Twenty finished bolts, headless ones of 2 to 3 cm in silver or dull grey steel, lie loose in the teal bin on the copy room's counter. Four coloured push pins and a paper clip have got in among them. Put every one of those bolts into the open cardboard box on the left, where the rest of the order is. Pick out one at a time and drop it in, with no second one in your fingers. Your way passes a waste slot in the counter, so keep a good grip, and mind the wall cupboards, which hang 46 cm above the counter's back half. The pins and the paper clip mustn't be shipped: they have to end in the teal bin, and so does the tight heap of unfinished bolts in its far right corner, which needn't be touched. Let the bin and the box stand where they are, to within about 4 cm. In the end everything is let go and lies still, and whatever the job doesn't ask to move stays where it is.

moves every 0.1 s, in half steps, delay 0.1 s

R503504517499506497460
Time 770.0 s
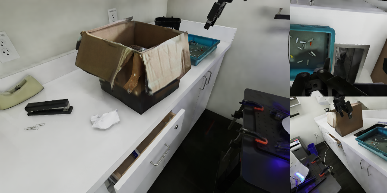C540 R572554435476597506445492417088e667462345

R506506534496512494460
R512516578494520489460
R517522616493528486460
R521532655491532481468
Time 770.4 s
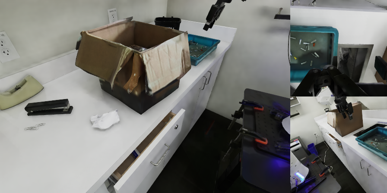C540 R573555440478597507441492420061e664462348

R522540677490536480478
R518546689488536479487
R514552694486538478500
R510556692488536479500
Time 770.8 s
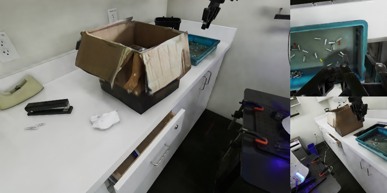C540 R579560463487599506428495431034e649464360

R508560693487534481500
R506568688489530482500
R506574683490526484500
R503578656492518490500
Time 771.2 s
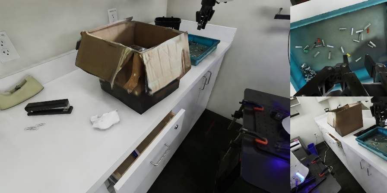C540 R583569488496600502417498444034e631475378

R500580630494510493500
R493568587497504497500
R488552554
R486526526
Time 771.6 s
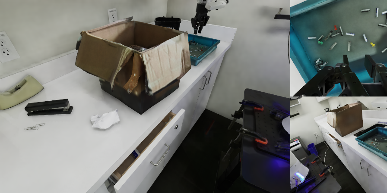C540 R585581506501600501414502450034e623489393

R485506513
R488494508
R492492503496500505500
R493494501496500505500
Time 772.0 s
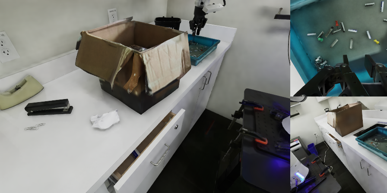C540 R584584508502600502414503449034e621492395

R496498500496500505500
R497500503
hold
hold
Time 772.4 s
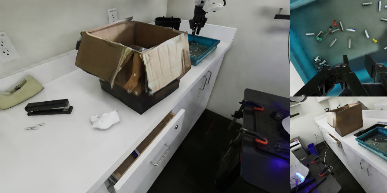C540 R584583508500600500413500450034e621493396

hold
hold
hold
hold
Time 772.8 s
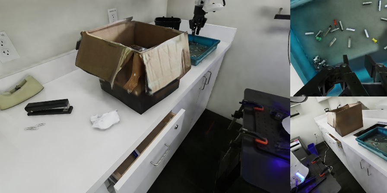C540 R583583509500600500414500449034e621493397

hold
R501516498500500500488
R499530497500500500488
R499564497500500500491
R499594497
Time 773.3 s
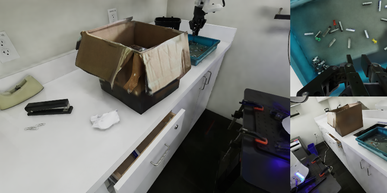C540 R583585508500600499414500449022e621494397

R500602500
R502600501
R504572502
R504548502
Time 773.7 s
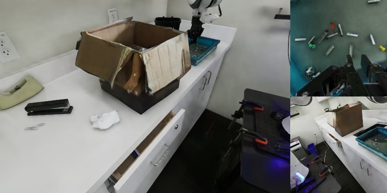C540 R583599508501600498414500449022e619499399

R502522501
R503508499
hold
hold
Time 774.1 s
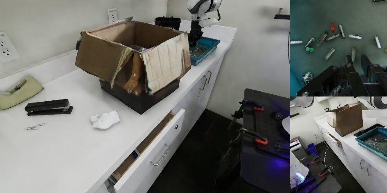C540 R583604509501600498414500449022e618501400

hold
hold
R503500495
R502498492
R500494491
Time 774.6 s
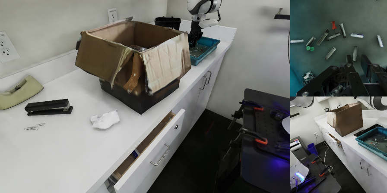C540 R583605509501600500414500449022e618501400

R500492491
R501492494
R502494496
hold
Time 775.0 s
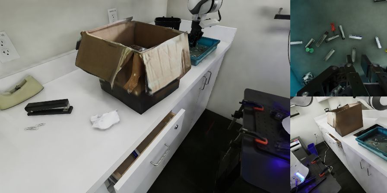C540 R583604508500600500414499449022e619499400

hold
R499504502
R499504502
R498502504
R500502504
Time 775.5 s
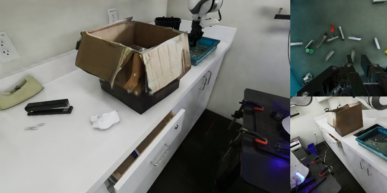C540 R583603508500600499414499449022e619499399

R500502504
R500502504
R500510504
R500518504
R500524504
R500528504
R500530504
R498530504
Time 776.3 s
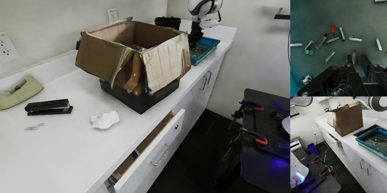C540 R583605508500600500414500449022e619500400

R498528504
R497528503
R497520503
R497516503
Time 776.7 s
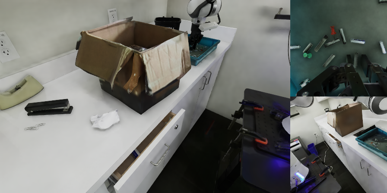C540 R583608508501600500414500449022e618501400

R497516503
R497516503
R497516503
R497516503
R497516503
R497514503
R497514503
R497514503
R497514503
R497514503
R497514503
R497512503500500500478
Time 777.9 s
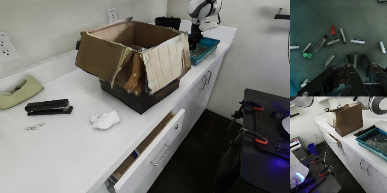C540 R583608508500600500414500449022e618501400

R497508503500500500478
R498508504500500500481
R504502502498500499491
R504496502499500497495e502500501
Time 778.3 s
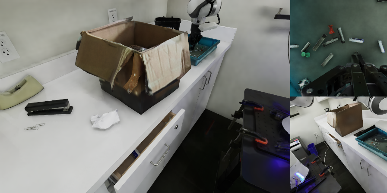C540 R583608508500600500414500449005e618501400

R504496502499500497495
R504478500499500497495
R503460497
R496418485
R489376471
R476334443
R469308420
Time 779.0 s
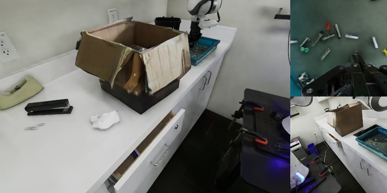C540 R580602507498600501414499448005e619498398

R463308395498504495495
R460318376496506494495
R458338362496506494495
R459352355496506494495
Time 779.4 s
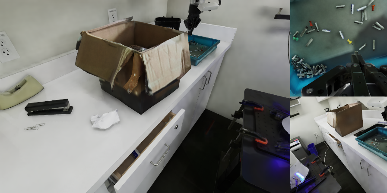C540 R570577496497600501415498447005e620486388

R456364352497506492495
R454372351497506492495
R451382349499508493495
R446388350499508493495
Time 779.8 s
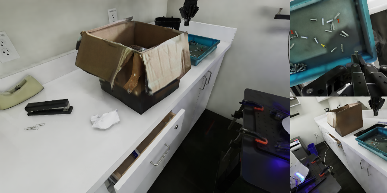C540 R557559477497600500416498446005e623477376

R444398349499508493495
R442404348499508493495
R439414351501508494495
R438420352502508492495
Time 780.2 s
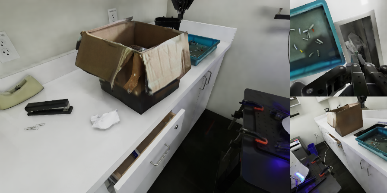C540 R541546455497600499416497446005e625472367

R435432353502508492495
R431438358502508492495
R425448362504508491495
R422456367504510491495
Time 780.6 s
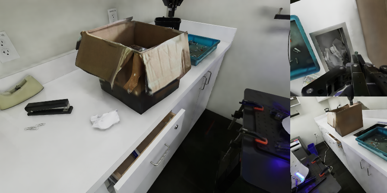C540 R526539431497600497416496446005e625470361

R418472372504510491495
R414486381506510492495
R423504405507510490495
R433516425507510490495
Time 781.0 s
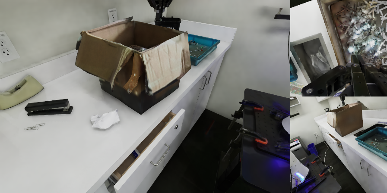C540 R510537408496600497416495446005e621471357

R455516455507510490495
R469512477508510493495
R487496500507510494495
R499486513509508495495
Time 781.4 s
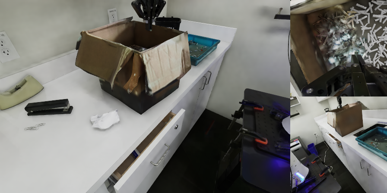C540 R502543396499600496416497446005e615474355

R504478520508508497495
R507476519508508497495
R509476519508508497495
R509478519506508496495
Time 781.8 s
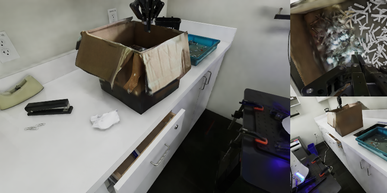C540 R501543396499600497416497446005e614475355

R509482515506506496495
R511488509503506495495
R509494504
R505498503
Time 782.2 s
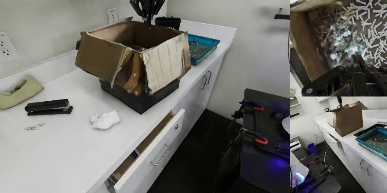C540 R501541398500600500414500449005e614475355

hold
hold
hold
hold
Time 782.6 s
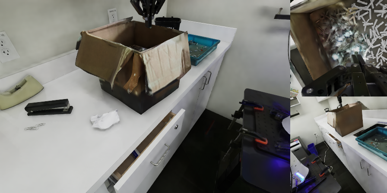C540 R502540398501600500414501450005e614475355

hold
hold
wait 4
R501500498500498500514
R501500498500498500509
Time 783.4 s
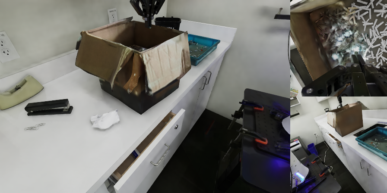C540 R502541399501600500414501450005e613475355

R513490510500498500509
R523482522500496500500
R549468556499494502500
R575456585499492502500
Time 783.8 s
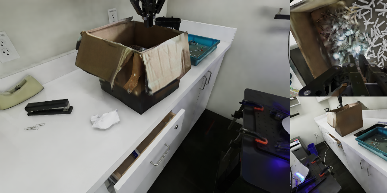C540 R503540400501600500413501450014e614475356

R600460617499490502500
R617472633499488502500
R622500640499486502500
R622526638497486501500
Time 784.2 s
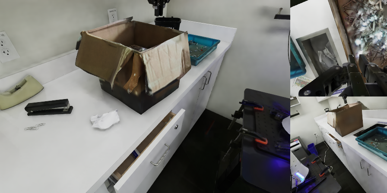C540 R515534419501600501414501448014e618473359

R612552635497486501500
R600568632498486504500
R588584629497484505500
R577596628499484506500
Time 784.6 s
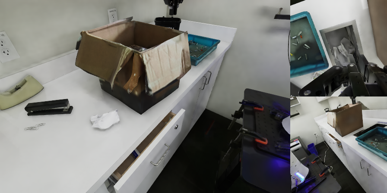C540 R533540443503600500417503445014e623473365

R566612625498486508500
R557622625498486508500
R549634622497486507500
R544640619499488506500
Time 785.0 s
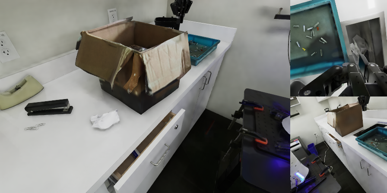C540 R545555463503600500420502440014e622476372

R535648615499488506500
R528652612499488506500
R516652600501490507500
R505648590501490507500
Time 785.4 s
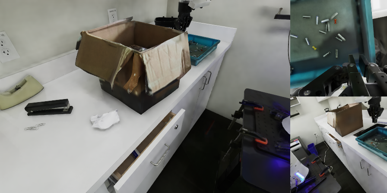C540 R554577479503600499422502437014e617484381

R491632571501492507500
R484616554501494507500
R478586538501496507500
R476560528503496508500
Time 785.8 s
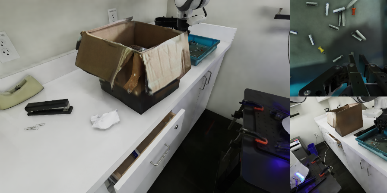C540 R557598488504600499423502436014e612494390

R477532520503496508500
R480512515502496510500
R484502510500496509500
R487498509500498509500
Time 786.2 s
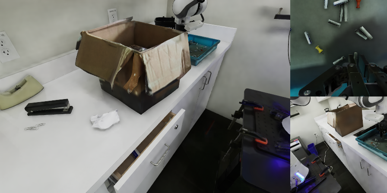C540 R555604490504600499424503435014e610498392

R488500508500498509500
R489502506500498509500
R491502505499498506500
R494502504
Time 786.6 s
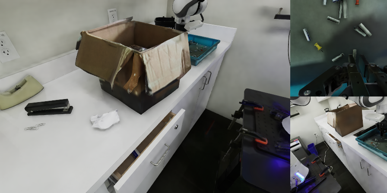C540 R554603491502600499424501435014e611498392

R497502503
hold
hold
hold
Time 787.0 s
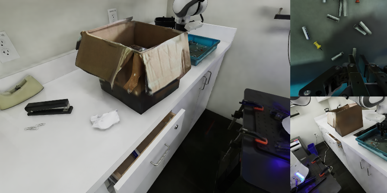C540 R554603491500600499424500434014e611499393

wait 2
R499510502
R498522504
R498526504
R498526504
R498518504
R498512504
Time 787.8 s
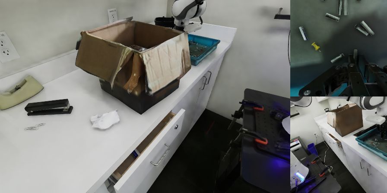C540 R553607492501600499424500435014e610500394

R499508502
R499508502
R499506502
R500506500
